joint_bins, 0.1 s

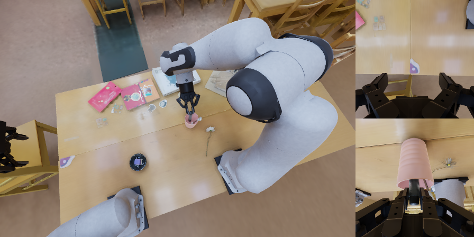R joints 18 22 -5 -119 16 89 -32, 338 -167 136, -80 8 -60, -12 -99 4, 19. L joints 9 -36 19 -144 11 110 66, 317 497 340, 0 -1 -100, -100 1 0, 85. Camera 89 -1 862, 30 -11 -95, -33 -95 1

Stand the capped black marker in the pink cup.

128 128 128 128 128 128 128 0 128 128 128 128 128 128 128 255
